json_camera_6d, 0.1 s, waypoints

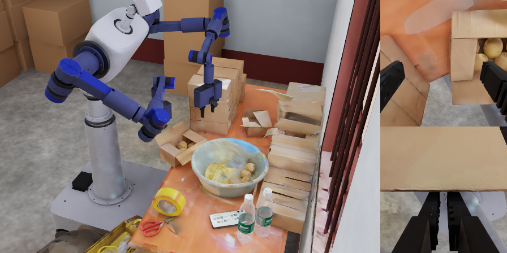R -155 32 2060, 0 83 56, -71 40 -58, 6. L 83 -68 2014, 0 82 57, -72 39 -57, 61. Camera 1293, 0 -83 -56
{"right": {"position": [-0.155, 0.032, 2.060], "rotation": [0.703, 0.398, -0.589, -0.711, 0.397, -0.581], "gripper": 0.006}, "left": {"position": [0.083, -0.068, 2.014], "rotation": [0.691, 0.411, -0.595, -0.723, 0.389, -0.571], "gripper": 0.061}}

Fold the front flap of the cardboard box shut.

{"right": {"position": [-0.148, 0.028, 2.049], "rotation": [0.705, 0.396, -0.589, -0.709, 0.400, -0.581], "gripper": 0.005}, "left": {"position": [0.084, -0.067, 2.013], "rotation": [0.696, 0.410, -0.589, -0.718, 0.389, -0.578], "gripper": 0.062}}
